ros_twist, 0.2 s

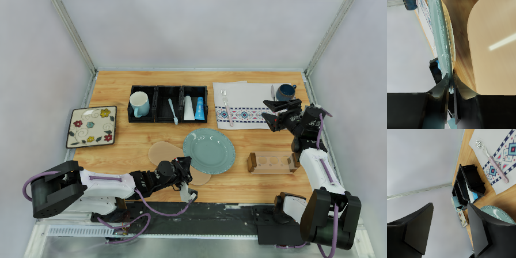R 348 -255 217, 89 33 -31, -29 -11 -95, 55. L 186 41 87, 49 -72 -49, -28 40 -87, 7. Camera -172 10 947, 51 2 -86, 2 -100 -1

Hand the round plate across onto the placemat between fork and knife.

right_twist: {linear: {x: 0.000, y: 0.000, z: 0.000}, angular: {x: 0.00, y: 0.00, z: 0.00}}
right_gripper: {position: 0.055}
left_twist: {linear: {x: -0.002, y: 0.012, z: 0.071}, angular: {x: 0.03, y: 0.02, z: -0.02}}
left_gripper: {position: 0.000}
